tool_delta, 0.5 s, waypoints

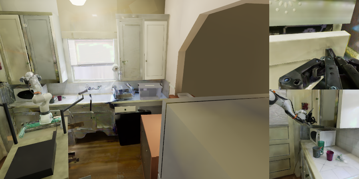R -1887 676 2542, -28 33 90, 10 94 -32, 0. Camera 1061, 0 31 95, 100 0 0

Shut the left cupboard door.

R498506522498497500499
